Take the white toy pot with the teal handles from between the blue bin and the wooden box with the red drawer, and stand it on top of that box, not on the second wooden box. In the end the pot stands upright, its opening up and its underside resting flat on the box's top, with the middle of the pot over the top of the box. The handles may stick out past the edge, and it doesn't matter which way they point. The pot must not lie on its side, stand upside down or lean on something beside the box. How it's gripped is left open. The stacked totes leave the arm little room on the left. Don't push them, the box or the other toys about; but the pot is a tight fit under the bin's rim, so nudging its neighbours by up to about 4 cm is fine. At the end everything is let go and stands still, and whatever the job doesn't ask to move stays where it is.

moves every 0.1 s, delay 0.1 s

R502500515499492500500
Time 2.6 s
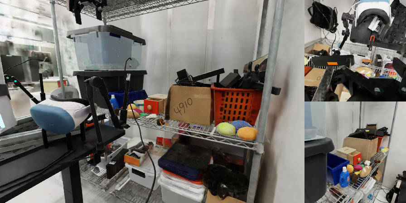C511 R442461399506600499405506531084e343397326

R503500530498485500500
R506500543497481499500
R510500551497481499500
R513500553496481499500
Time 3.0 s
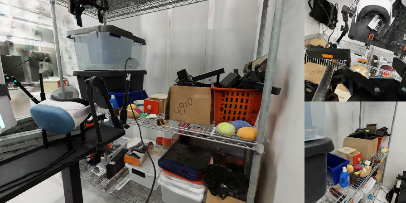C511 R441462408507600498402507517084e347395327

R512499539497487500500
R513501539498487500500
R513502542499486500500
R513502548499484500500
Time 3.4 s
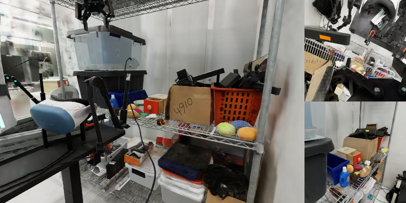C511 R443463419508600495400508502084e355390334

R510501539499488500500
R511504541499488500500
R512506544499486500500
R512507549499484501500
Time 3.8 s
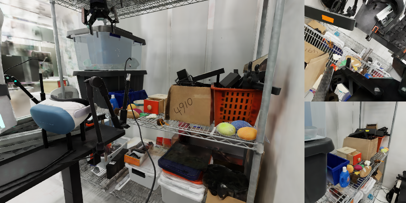C511 R445465428510599494401509490084e361387340

R510505539499488501500
R511508541499488501500
R513510543499486501500
R514512548499484501500
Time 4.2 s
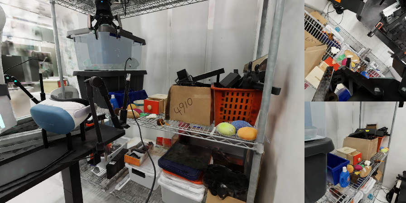C511 R447468440511599493403509475084e367384350

R512509538500488501500
R513511540500488501500
R514513541500487500500
R515515546500484500500
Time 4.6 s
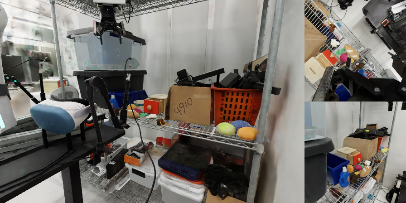C511 R449473450512599492408508463084e371383360

R512512537500488501500
R513515538499488501500
R515517540499487501500
R516520545500484501500
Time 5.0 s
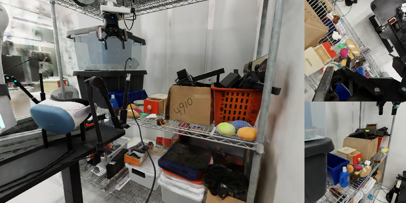C511 R451477459513599491412507452084e374383368

R514515536500488501500
R514518537500488500500
R515519538500487500500
R516522543500484500500
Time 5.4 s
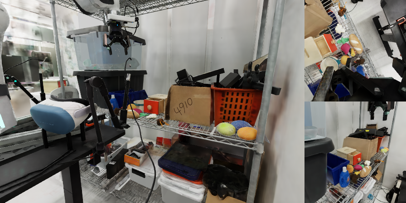C511 R454484469514599491420506440084e378385380

R513517535500488501500
R514520536500487501500
R515522537499486500500
R516526541500484500500
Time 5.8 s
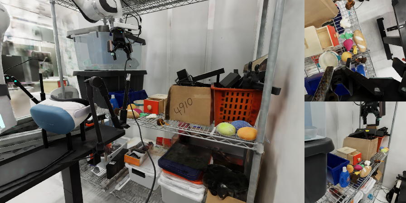C511 R457491477515598491429505429084e381387389

R512520534500488500500
R512523535500488501500
R514525536500486501500
R515528540500484500500
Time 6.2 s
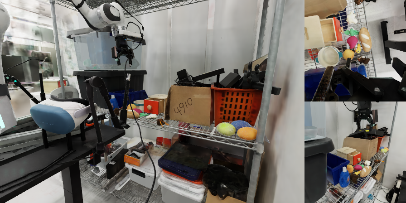C511 R459498485517598491439503421084e384391399

R513522532500488500500
R514525532500488500500
R516528533500487501500
R518532536500484501500
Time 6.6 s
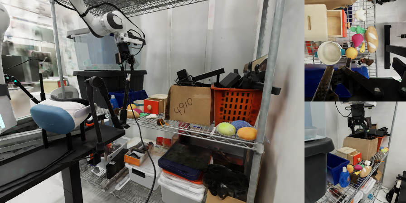C511 R461506493519598490450501413084e387397407

R515525529501488501500
R515528530501488501500
R514528529501487501500
R514527530501487501500
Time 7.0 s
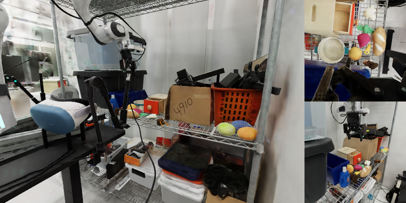C511 R464514498520598490460499408084e390402413

R513526528501488501500
R511517522502492501500
R510514519502495501500
R509511517503497501500
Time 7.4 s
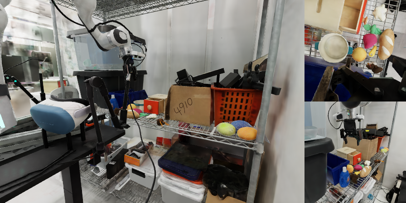C511 R467522503521597491470497405084e392407419

R508510516503498501500
R507510515503499501500
R507509514503499501500
R506508514503499502500
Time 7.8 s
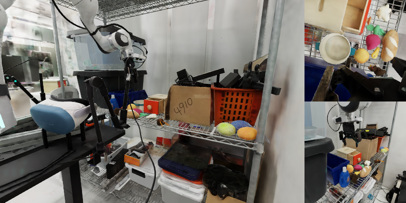C511 R468526505521597491471497404084e394411421

R506507514503499502500
R506507514503499502500
R505506512503500501500
R504504511503500501500
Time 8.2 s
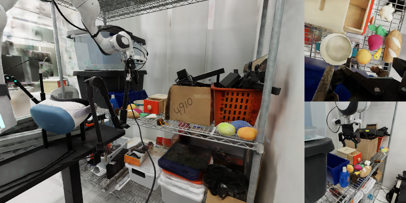C511 R469528507521597491471497404084e395413423

R503501510503500501500
R503499509503500501500
R502498508504500501500
R502498508503500502500
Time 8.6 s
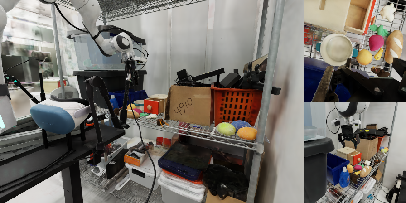C511 R470529508521597491471498404084e395414424

R502499506503500502500
R502499504
R501500502
hold
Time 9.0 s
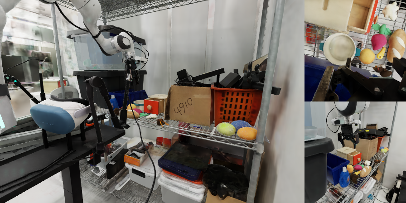C511 R470529509520598494471500404084e396414423

hold
hold
hold
hold
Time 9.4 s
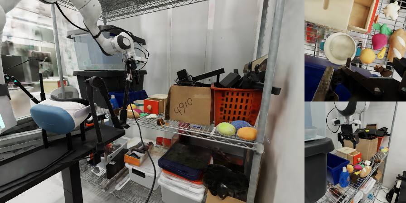C511 R470529509519598494471500404084e396414423

hold
R509507506500493499460
R517515513500485499460
R523525517500480500460
R527534519499478500465
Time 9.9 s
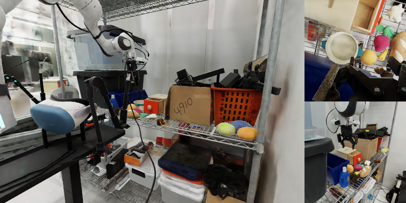C511 R472531512520598497482500402062e399417425

R525541517499477499475
R521544516499476499485
R515546512499482499494
R511546509499489498500
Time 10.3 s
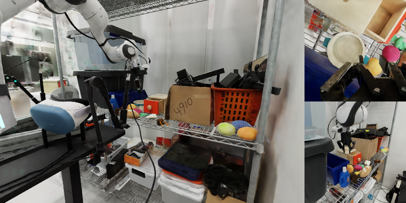C511 R478544515519598501504500400037e404426427

R508542507499494498500
R506537506499497498500
R505531505499498498500
R505527504
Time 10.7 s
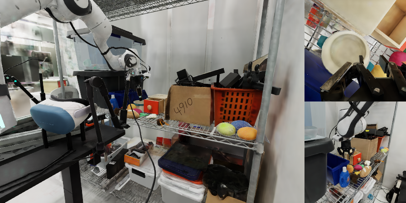C511 R479556517519598502508500400036e407434430

R505522503
R505520502
R504516501
R504514501
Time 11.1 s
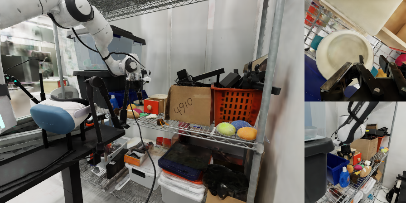C511 R479562517519598502508500400036e408439431

R503512501
R503510501
R503507500499499498464
R503505498499499498464
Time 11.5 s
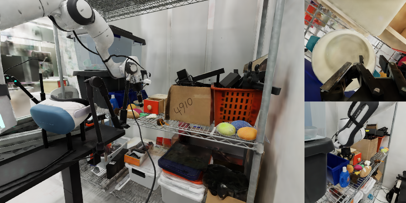C511 R480566517519598502508500400035e409441432

R503503496499499498468
R502501495499499498478
R501500495499499498487
R499499494
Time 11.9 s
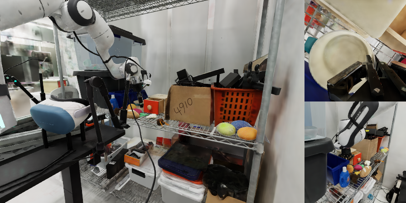C511 R480567517519598503508501400005e410442432

R496497489
R494494485
R491490480
R489486476
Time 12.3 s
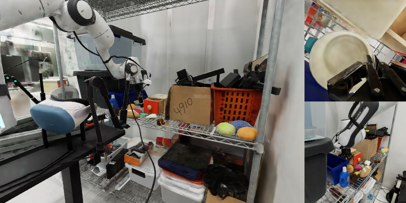C511 R481567517520598504508502400005e409441432

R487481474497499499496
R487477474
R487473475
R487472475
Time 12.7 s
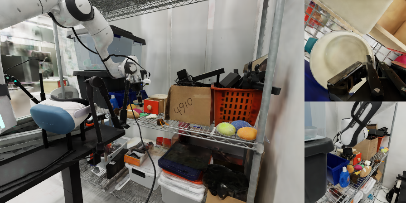C511 R479564513520598503509501400004e409436430

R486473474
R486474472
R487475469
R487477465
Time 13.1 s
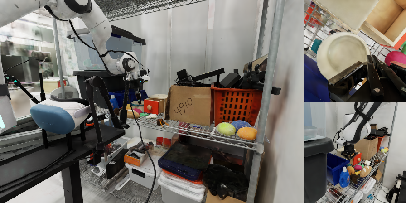C511 R477558509520598503509502400000e407429428

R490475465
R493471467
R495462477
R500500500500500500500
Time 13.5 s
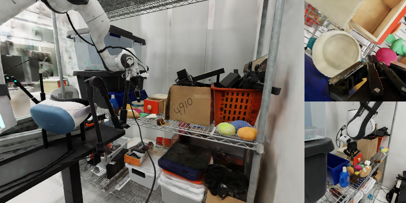C511 R477554504520598503508501400001e407424425

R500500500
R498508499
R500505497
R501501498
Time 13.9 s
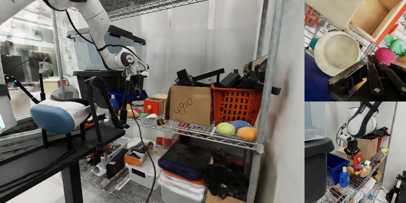C511 R477553504519598504508502400001e407422424

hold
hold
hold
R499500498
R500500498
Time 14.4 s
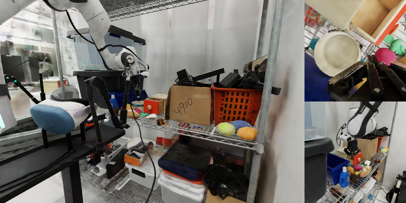C511 R477552504519598504508502400001e407422424

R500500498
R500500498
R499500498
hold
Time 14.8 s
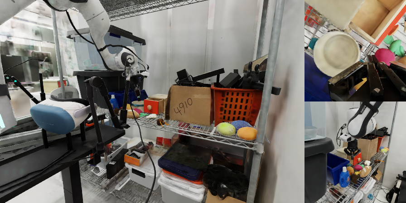C511 R477552504520598503509502400001e407422423

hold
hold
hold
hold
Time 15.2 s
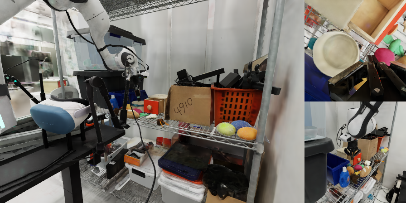C511 R477553504520598503509501400001e407422424

R496500504500507500540
R492501508500513500540
R489501512500517500540
R487502515499519500538
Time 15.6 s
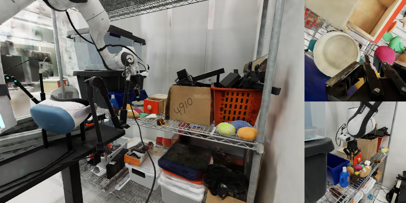C511 R475552505519598501499502400023e406423424

R488504516499521500529
R490505517499522501520
R494507513500522501510
R499510509500522501500
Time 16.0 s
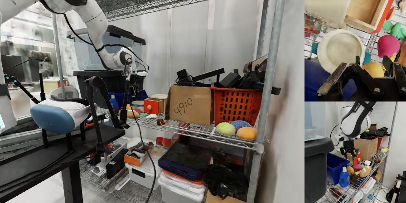C511 R471552508518598496481500402051e404424427

R502514505500515501500
R503518504500509500500
R502521504501505500500
R501522504
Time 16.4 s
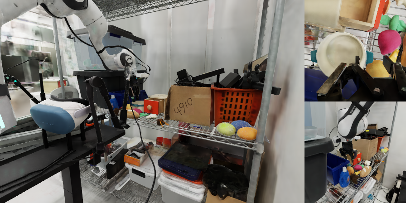C511 R471556509517598493466499406051e403428430

R501521505
R502521506
R502519507
R503518508
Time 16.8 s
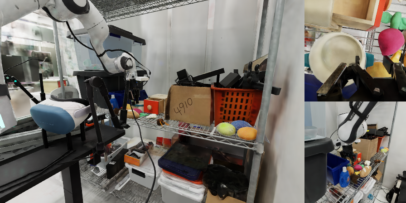C511 R470562508516598491465497406051e404432431

R503515508
R503513508
R502510506503500499460
R502508504503500499460
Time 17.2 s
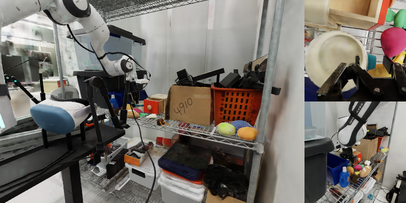C511 R470565508516598491465498406048e405434432

R501505502503500499460
R501504501502500499463
R500502500502500500472
R499502499502500500477
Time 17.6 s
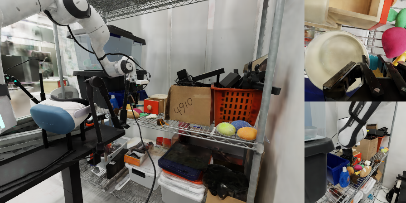C511 R470566509516598492465498406024e405435432

R497499495502500500477
R495496491502500500477
R492492487
R490487483
R489482482
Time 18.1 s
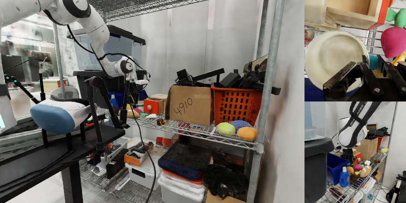C511 R470566508516598492465498406024e404434432

R490477483
R492473483
R493472483
R495472482
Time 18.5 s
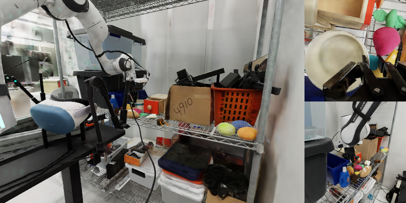C511 R468562504516598492465498407024e403429430

R496473481
R497472482
R498470485
R499466491
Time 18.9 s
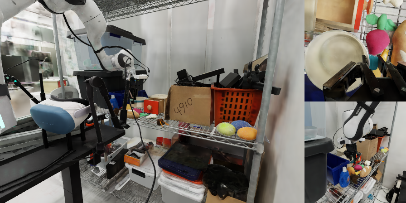C511 R468555500516598492463498407024e402422427

R500463496
R500458498
R499454499
R501452499
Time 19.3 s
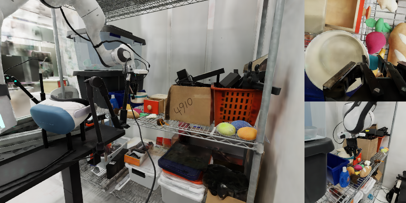C511 R469547501517598493463500407024e401418424

R502451500
R501464499
R500477498
R499489497
